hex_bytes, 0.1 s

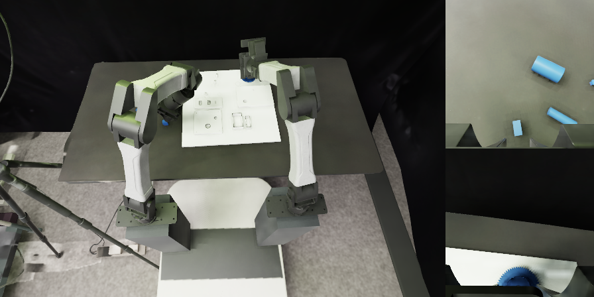R 108 797 780, -13 62 78, 99 0 16, 48. L -214 772 538, -67 74 10, 12 -3 99, 30. Camera 830, -1 89 46, 100 1 0

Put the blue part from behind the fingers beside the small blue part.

8008008008008008005B08028077FE7FC8047F6927
